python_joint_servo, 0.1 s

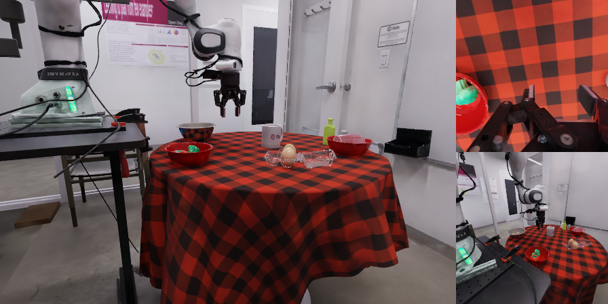R joints 11 31 -14 -126 15 157 70, 548 -42 146, 1 -1 -100, 99 11 1, 62. Camera 128 -961 248, 39 89 -24, 91 -41 0
arm.servo_j([0.186, 0.549, -0.242, -2.199, 0.255, 2.737, 1.222])
arm.gripper.move(0.062)

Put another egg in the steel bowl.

arm.servo_j([0.042, 0.628, -0.255, -2.052, 0.280, 2.657, 1.134])
